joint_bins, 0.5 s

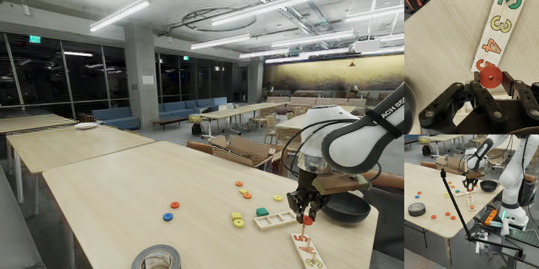R joints -4 -20 0 -164 -1 146 30, 357 -24 92, 1 0 -100, 55 83 1, 37. Camera 217 571 498, 68 -69 -25, -72 -70 -1

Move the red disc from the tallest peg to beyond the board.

130 131 130 131 129 129 131 75
